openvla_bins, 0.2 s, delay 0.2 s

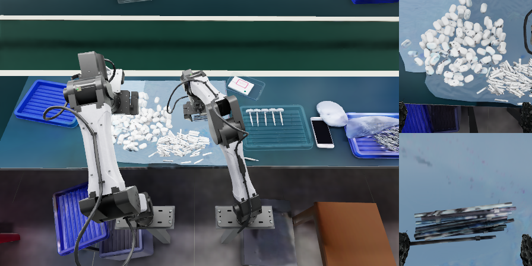R 10 -70 1099, 15 47 87, 99 -13 -10, 93. L -247 -83 760, -4 1 100, 100 -2 4, 94. Camera 945, 1 -49 -87

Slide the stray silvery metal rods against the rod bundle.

128 128 128 128 128 128 255 128 128 128 128 128 128 255
